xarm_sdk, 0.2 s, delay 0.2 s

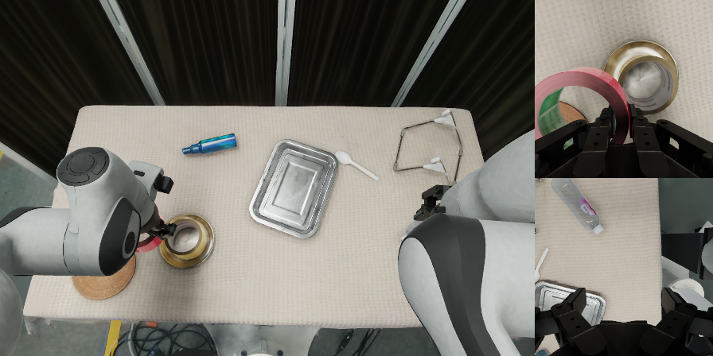R 326 -254 308, -1 0 -100, -100 3 1, 85. L 361 255 124, -4 -1 -100, -23 -97 2, 15. Camera 191 -6 873, 39 3 -92, 6 -100 0
right.set_servo_cartesian([326.4, -254.0, 308.0, 179.3, -0.1, -91.5])
right.set_gripper_position(849)
left.set_servo_cartesian([361.2, 254.7, 123.6, 178.8, 1.8, -13.1])
left.set_gripper_position(148)

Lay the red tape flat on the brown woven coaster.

left.set_servo_cartesian([326.5, 326.5, 126.4, 179.8, 0.4, 3.9])
left.set_gripper_position(0)
